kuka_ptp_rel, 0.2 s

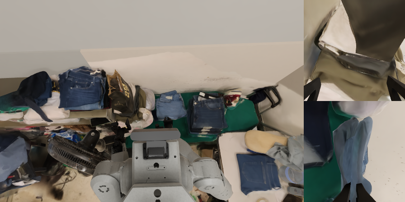R joints 22 -29 33 115 73 -35 17, 400 -106 138, 87 8 -48, 48 3 88, 6. L joints -44 -7 7 -132 15 23 4, 355 237 240, 92 -2 -39, 10 -95 29, 89. Camera 51 3 1490, 34 0 -94, -4 -100 -2

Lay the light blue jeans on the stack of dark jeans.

R: PTP_REL {A1 -0.34, A2 -0.39, A3 -0.03, A4 2.04, A5 1.33, A6 -0.76, A7 1.88}
R: GRIP(0.0)
